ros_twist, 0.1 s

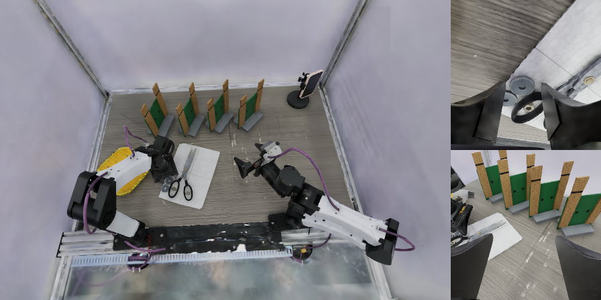R 208 -137 242, 86 50 1, 50 -86 0, 87. L 236 194 20, 21 4 -98, 26 -97 1, 49. Camera -154 -35 977, 46 -3 -89, -11 -99 -2

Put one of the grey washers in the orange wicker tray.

right_twist: {linear: {x: 0.000, y: 0.000, z: 0.000}, angular: {x: 0.00, y: 0.00, z: 0.00}}
right_gripper: {position: 0.087}
left_twist: {linear: {x: -0.001, y: -0.003, z: 0.001}, angular: {x: -0.01, y: 0.05, z: 0.02}}
left_gripper: {position: 0.007}
